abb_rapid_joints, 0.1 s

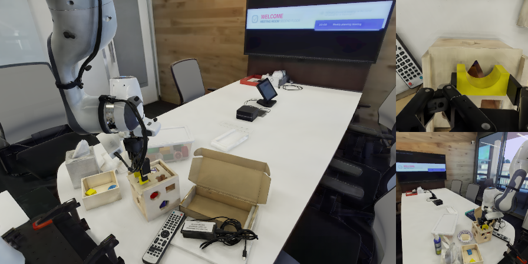R joints -22 26 22 -144 -42 165 53, 436 67 155, 0 1 -100, 26 96 1, 62. Camera 75 -490 636, 69 56 -45, 62 -78 -2
MoveAbsJ [-21.9,25.9,22.4,-144.0,-41.9,165.0,53.3], vmax, fine, tool0;
g_MoveTo 62.2;

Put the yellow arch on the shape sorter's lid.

MoveAbsJ [-21.5,26.1,22.0,-143.9,-42.3,164.9,53.5], vmax, fine, tool0;
g_MoveTo 21.6;
